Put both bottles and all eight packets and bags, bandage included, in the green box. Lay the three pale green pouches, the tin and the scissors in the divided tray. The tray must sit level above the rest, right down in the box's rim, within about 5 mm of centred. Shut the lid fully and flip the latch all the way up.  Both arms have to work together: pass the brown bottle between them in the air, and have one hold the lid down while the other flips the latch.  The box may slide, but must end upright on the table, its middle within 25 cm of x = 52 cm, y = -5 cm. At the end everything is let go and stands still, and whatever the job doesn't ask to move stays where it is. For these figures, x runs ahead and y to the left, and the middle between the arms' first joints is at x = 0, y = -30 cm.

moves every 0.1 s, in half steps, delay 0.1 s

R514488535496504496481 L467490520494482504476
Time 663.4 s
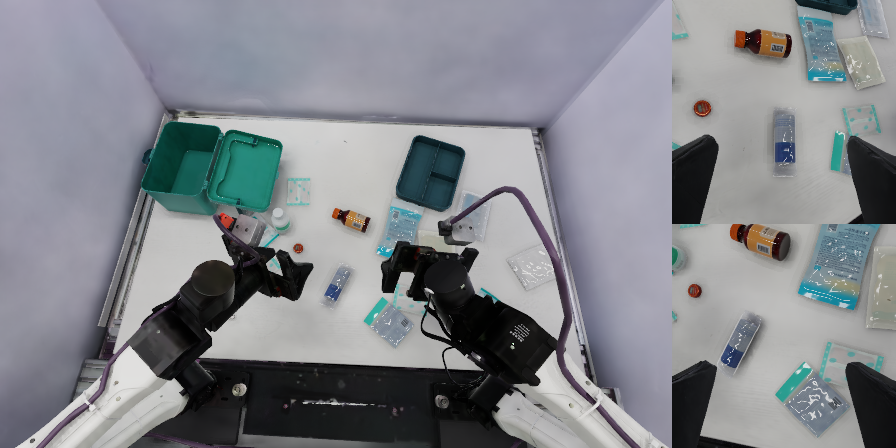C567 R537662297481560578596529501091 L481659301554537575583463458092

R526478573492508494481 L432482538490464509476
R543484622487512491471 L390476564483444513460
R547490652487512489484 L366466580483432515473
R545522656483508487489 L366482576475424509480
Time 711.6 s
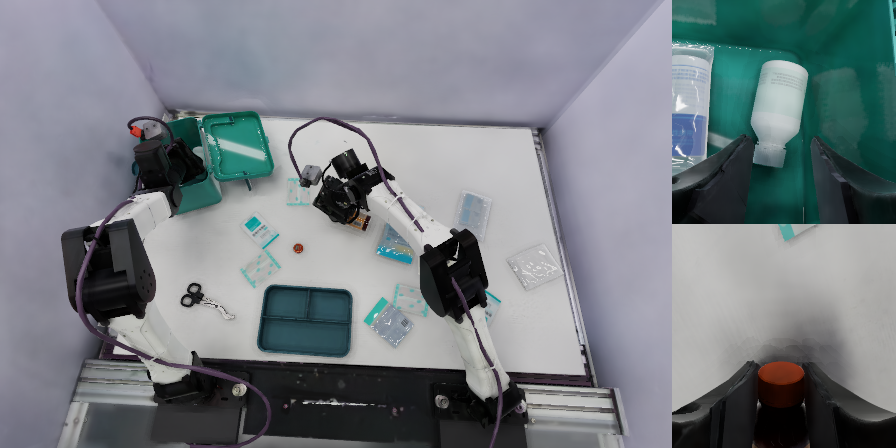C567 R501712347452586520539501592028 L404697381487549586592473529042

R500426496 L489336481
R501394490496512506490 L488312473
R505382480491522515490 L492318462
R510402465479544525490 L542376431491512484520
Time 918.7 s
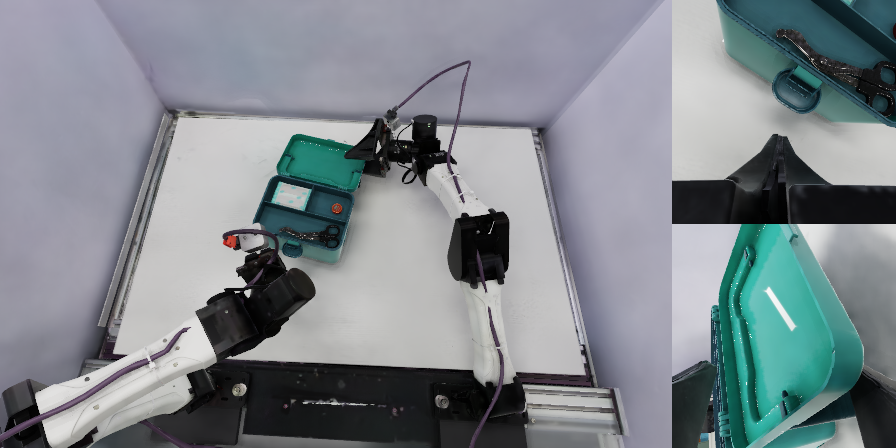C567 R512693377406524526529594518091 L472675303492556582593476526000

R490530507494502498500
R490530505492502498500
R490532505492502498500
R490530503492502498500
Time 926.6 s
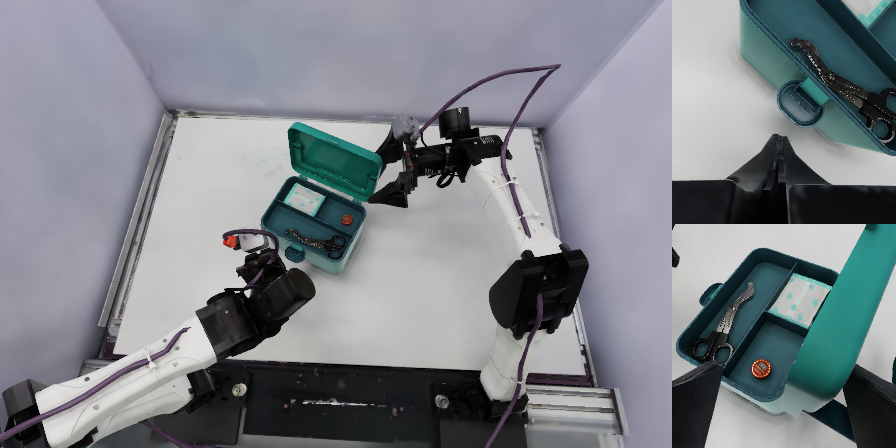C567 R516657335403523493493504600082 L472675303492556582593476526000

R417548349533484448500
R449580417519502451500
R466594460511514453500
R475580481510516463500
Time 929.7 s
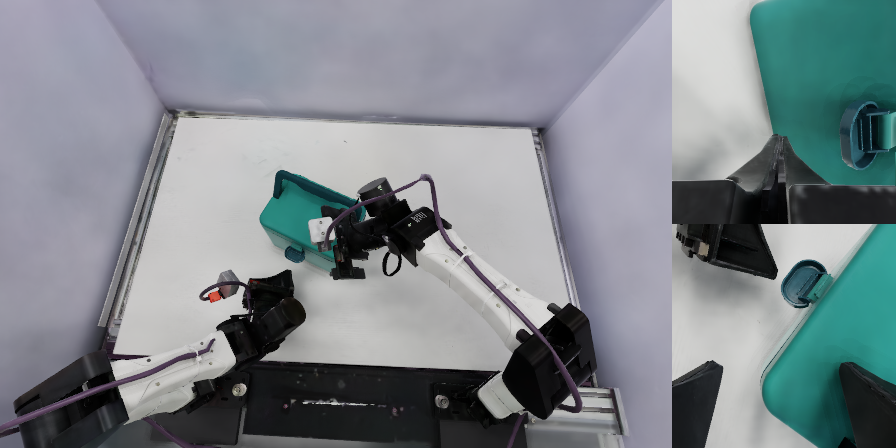C567 R497676307420559493483488598082 L471700305490545589539420545000

R509522485489502491500 L521418521513494479500
R509522485489502491500 L514412501509498483500
R509522485489502491500 L504416496504498492500
R509522485489502491500 L500424498
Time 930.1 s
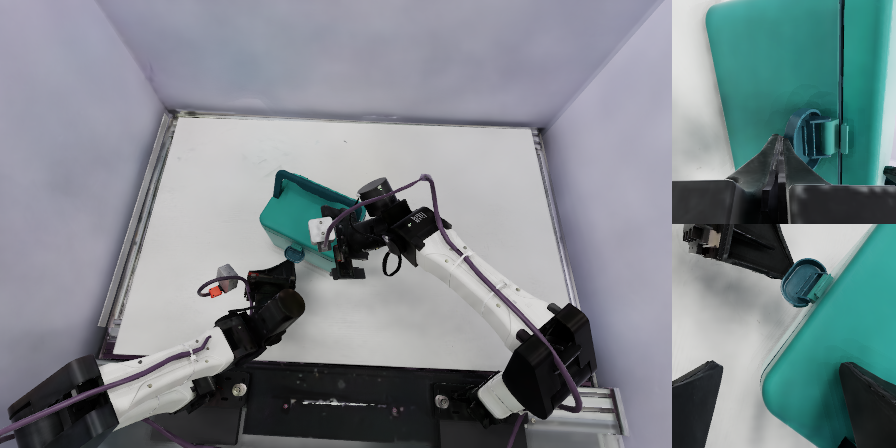C567 R497676307420559493483488598082 L473691308492541591530414542000

R509522485489502491500 L513434519
R509522485489502491500 L520454533
R509520485489502491500 L514478529
R509522485489502491500 L509492520
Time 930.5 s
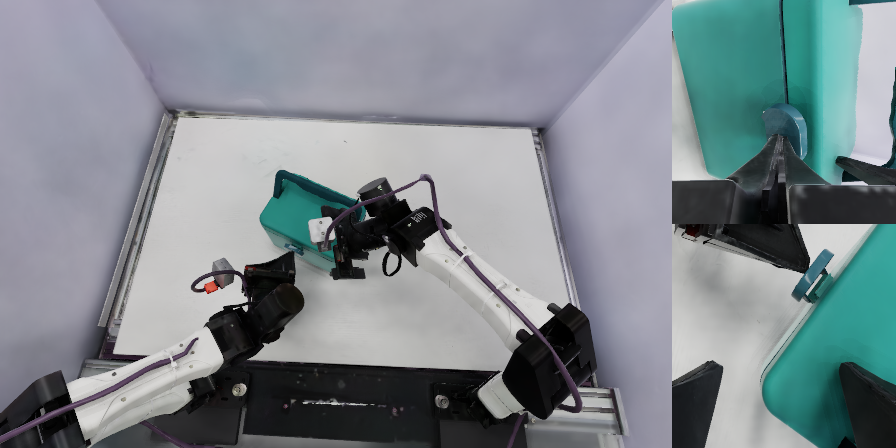C567 R497676307420559494483487598082 L474682310492541591528413541000

R509520483489502491500 L511490511
R509520481490502493500 L515486509
R509520483490502493500 L506486492
R509520483490502493500 L497486474
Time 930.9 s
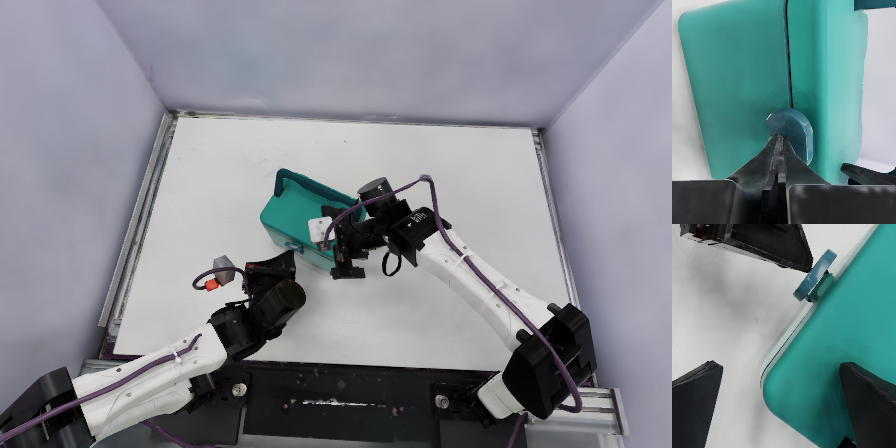C567 R497676307420559494483487598082 L474682311490541591529414542000

R509520483490502493500 L492482462498506506500
R509520481490502493500 L487482455495510516500
R509520481490502493500 L488492463488518539500
R509520481490502493500 L491494475483524557500
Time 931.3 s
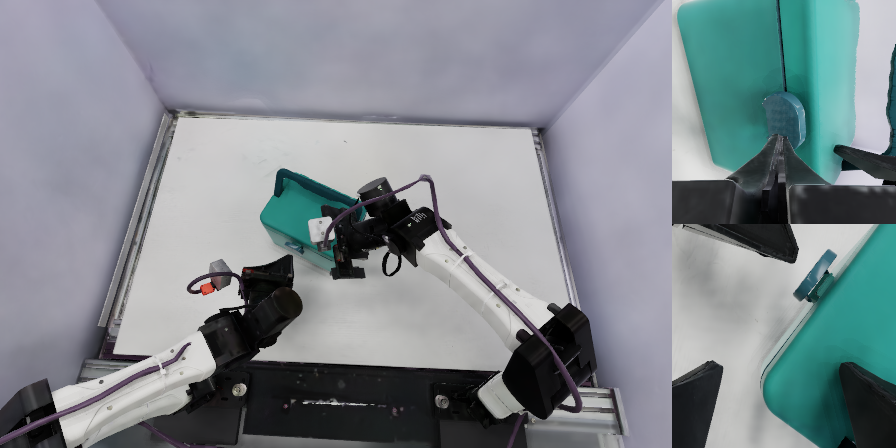C567 R497676307420559494483487598082 L474679306494542591534415542000

R509520481490502493500 L497490482480530571500
R509520481490502493500 L503492484476536577500
R509520481490502493500 L503500480473540584500
R509520483490502493500 L503506478471542586500
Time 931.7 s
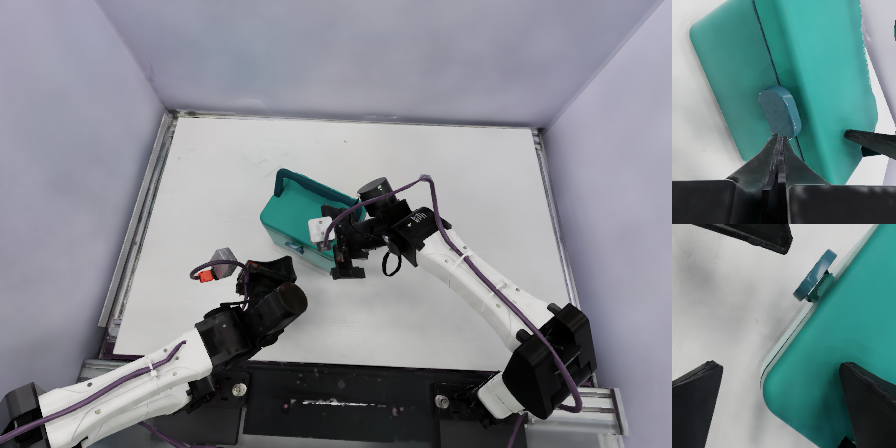C567 R497676307420559494483487598082 L475675305492546588561433541000

R509520483490502493500 L501506476471540582500
R509520481490502493500 L501504476472538576500
R509520481488502493500 L497506476477530559500
R509520481488502493500 L493508478483522545500
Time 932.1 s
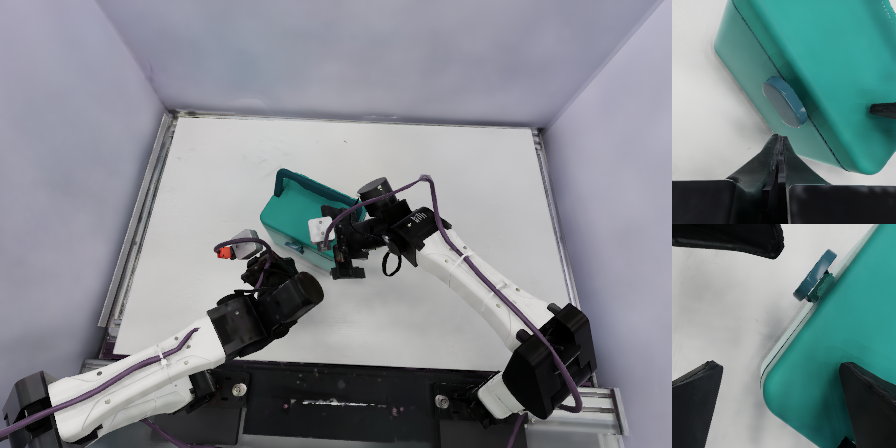C567 R497676307420559494483487598082 L476674304490552585583458536000

R509520481490502493500 L491508482488516531500
R509520481490502493500 L495506486491512521500
R509520481490502493500 L499502490493508512500
R509520481490502493500 L502500492494506508500
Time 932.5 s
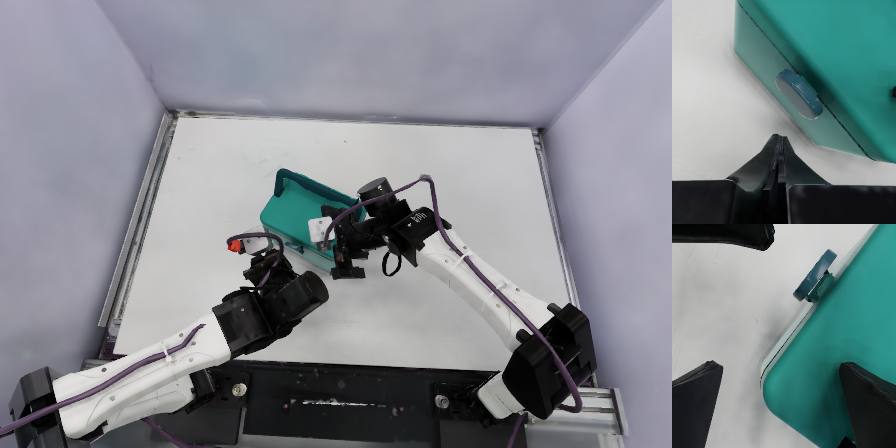C567 R497676307420559494483487598082 L475675303488555583591472532000

R509520481490502493500 L504500494496504506500
R509520481490502493500 L504500494496504504500
R509520481490502493500 L504502494
R509520481490502493500 L504500496
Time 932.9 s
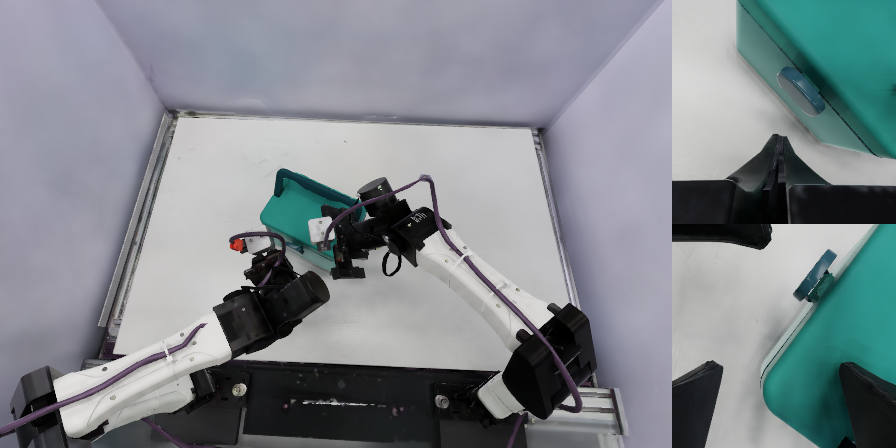C567 R497676307420559494483487598082 L475675302488556582592475531000

R509520481490502493500
R509520483490502493500
R509520481488502493500
R509520481490502493500
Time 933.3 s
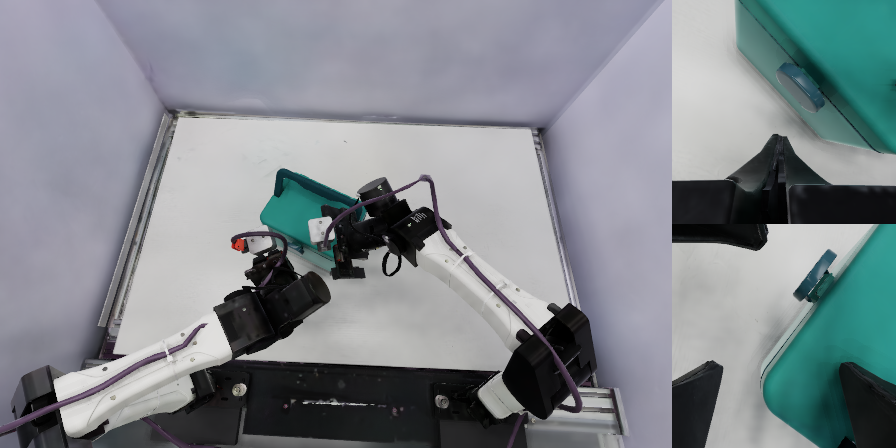C567 R497676307420559494483487598082 L476675302488556582592476530000

R513488483490502493509 L509480487502500500538
R515456483490502493509 L518462473502500500538
R535428486490502493508 L524448463502498500540
R550406495494500496500 L516446463502494500537
R552394505 L498460472502490504540
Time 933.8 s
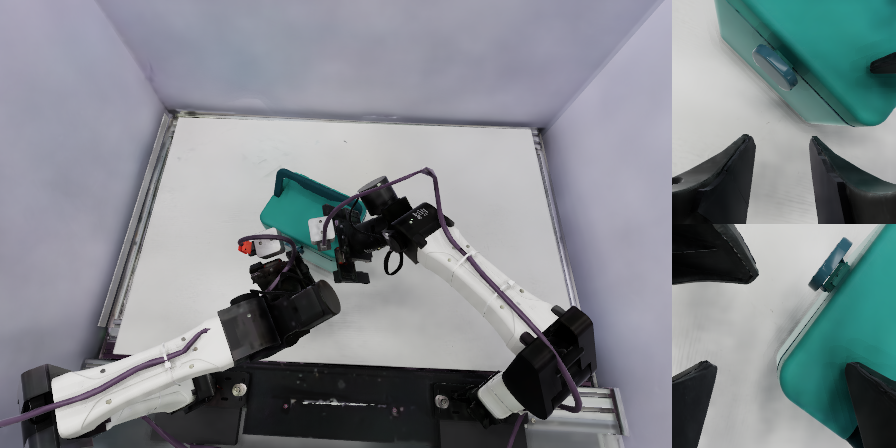C567 R500674304424564491484495599091 L482669298493557582593474526046

R555396511506496508500 L489472479502488506539
R546406503509494510500 L481484489504490506519
R536410496509490514500 L482488495504490504509
R524414495511490515500 L482492501506492504500
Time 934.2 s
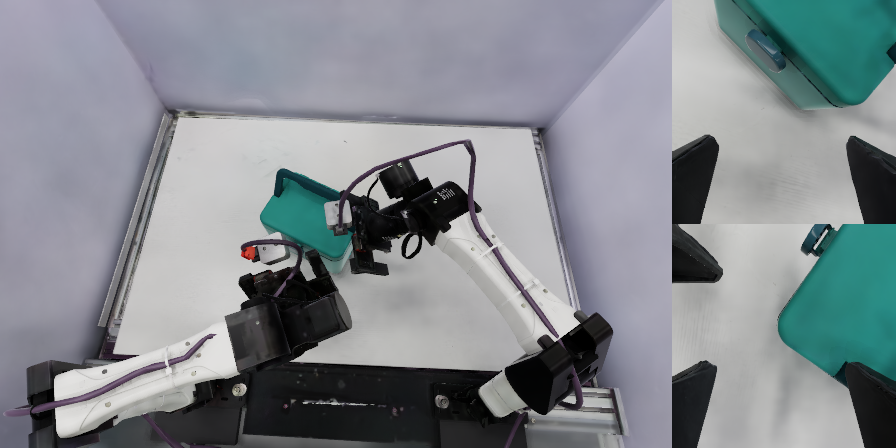C567 R510665306427568491487499599091 L483665293491558581593476528092

R518414497511490517500 L486490503506492502500
R512418499513490519500 L490492505506494502500
R508420500513490519500 L490494507506494500500
R504428500513490519500 L490494507506494500500
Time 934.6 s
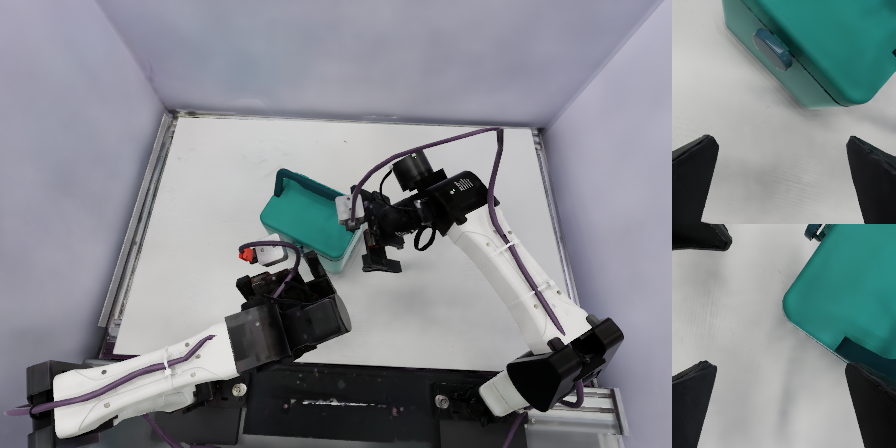C567 R514661306427568490487500599091 L482664293490558581593476529092

R500430500513490519500 L490494507508494500500
R494438502513490519500 L492494506506494500500
R490444503513492519500 L494496504504496502500
R488450505513492519500 L496498502
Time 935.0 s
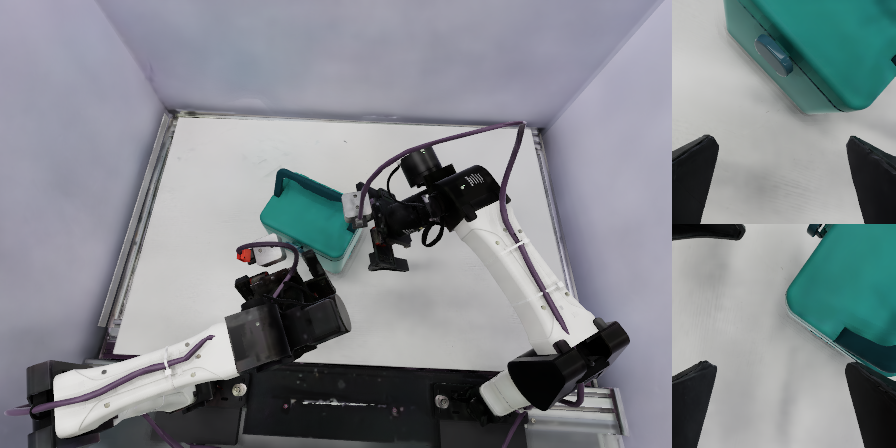C567 R516658305427568490486500599091 L482664293488556582592475530092

R486452505513492519500
R486452505513492519500
R486452507513492519500
R486454507513494517500
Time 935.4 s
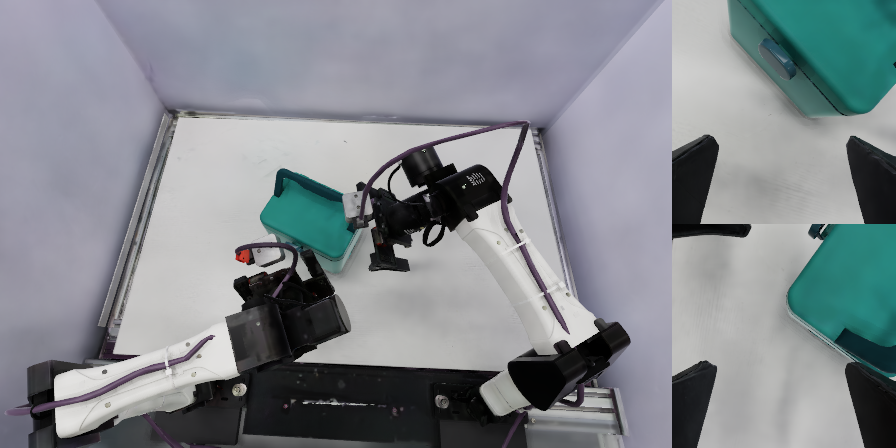C567 R516657306426566490485499599091 L481664294487556582592476531092

R490464505511496513500
R492478500507496510500
R496484500506498506500
R498488500506500504500
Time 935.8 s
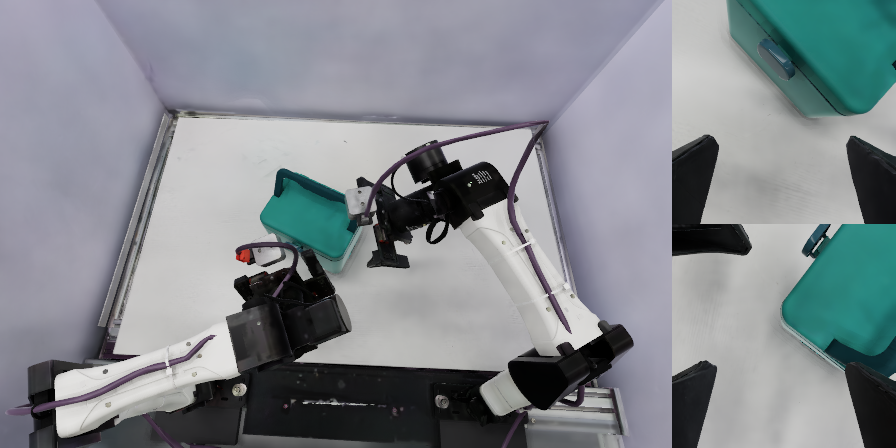C567 R515654306423563489483496598091 L481663294487556582592476531092

R500490502
R500494502
hold
R500508502
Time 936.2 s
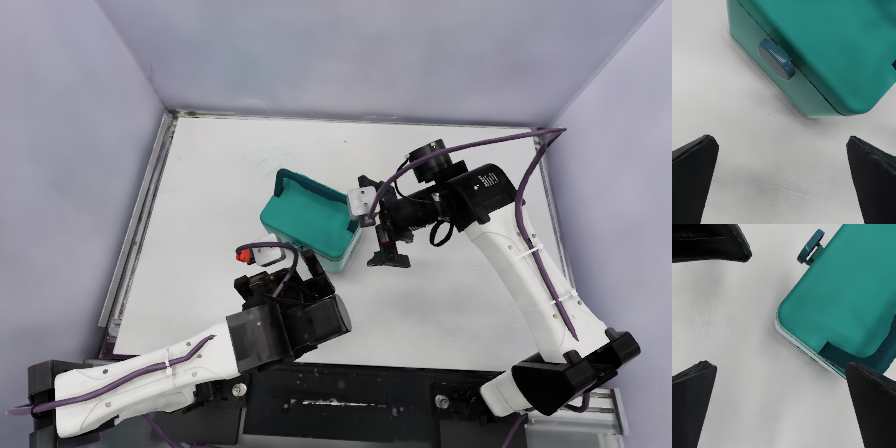C567 R515651306422561491483492598091 L481663294487556582592476531092

R500510502
R502510500
R502510500
R502510500
R502510500
R502510500
R502510500
R502510500
R502510500
R500508502
R500506502
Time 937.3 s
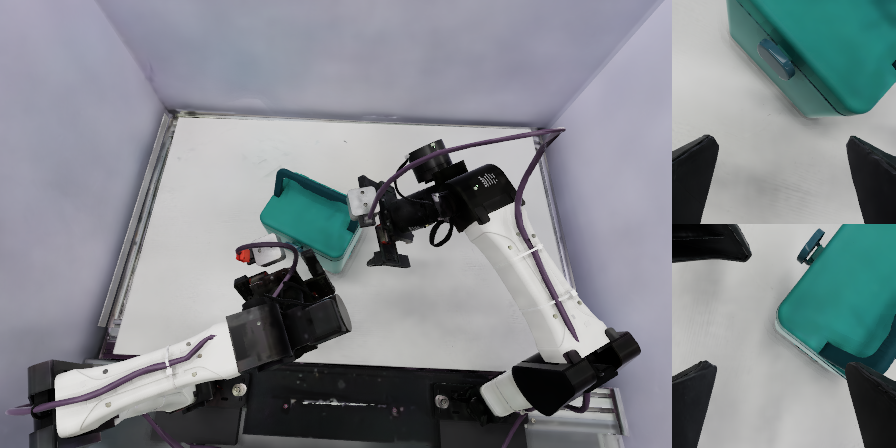C567 R515651306422561491483492598091 L481663294487556582592476531092

R500504502
R500504502
R500504502
hold
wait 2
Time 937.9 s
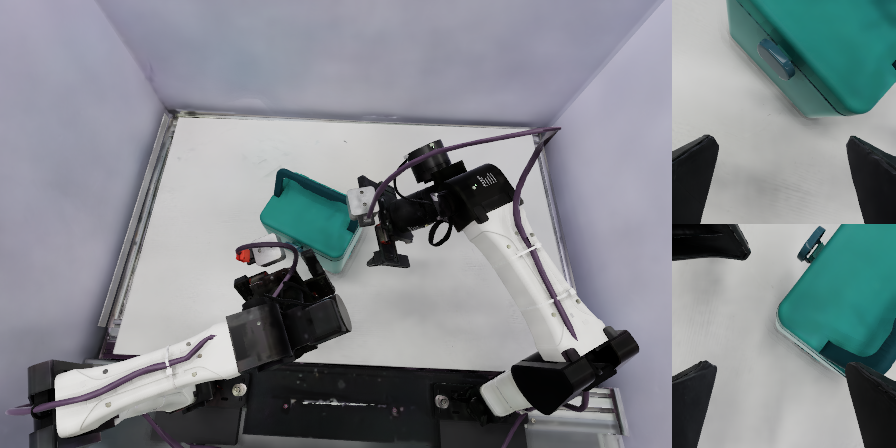C567 R515652306422562491483493598091 L481663294487556582592476531092

hold
hold
hold
hold
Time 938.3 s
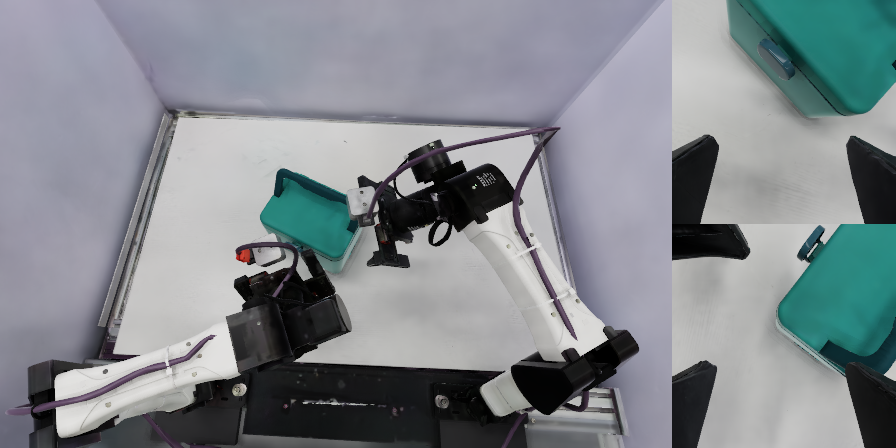C567 R515652306422562491483493598091 L481663294487556582592476531092

hold
hold
hold
hold
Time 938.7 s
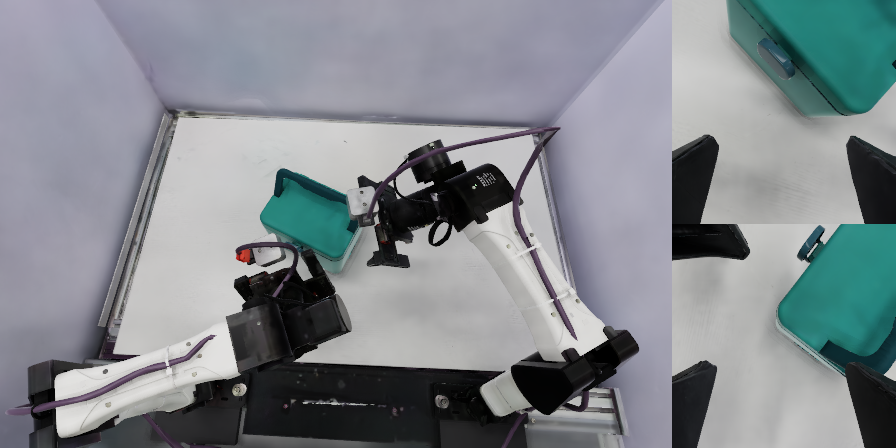C567 R515652306422562491483493598091 L481663294487556582592476531092

done
